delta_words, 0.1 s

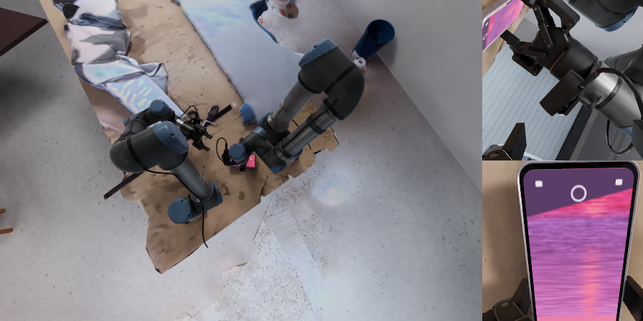R 21 1139 170, 12 99 3, 1 -3 100, 79. L -157 996 234, 84 -6 -54, 27 -82 51, 87. Camera 1163, 0 99 15, 100 0 0

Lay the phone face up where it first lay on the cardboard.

R down 4 near 1 tipnear 1 tipright 1 close 41 L right 0 tipaway 0 open 1
